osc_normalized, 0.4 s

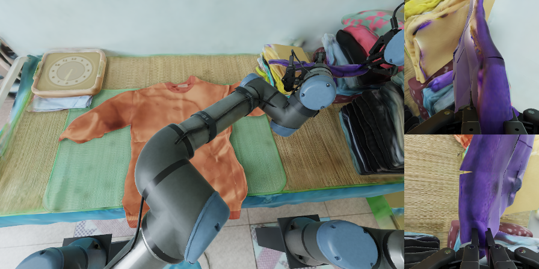R 536 -623 333, 41 6 -91, 90 12 42, 9. L 558 -473 303, 72 -54 -44, 57 10 82, 18. Camera 72 12 781, 45 -7 -89, -9 -100 4

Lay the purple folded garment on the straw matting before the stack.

[-0.302, 0.002, 0.268, 0.009, -0.002, -0.136, 1.00, -0.222, -0.011, 0.265, -0.004, -0.004, -0.137, 1.00]
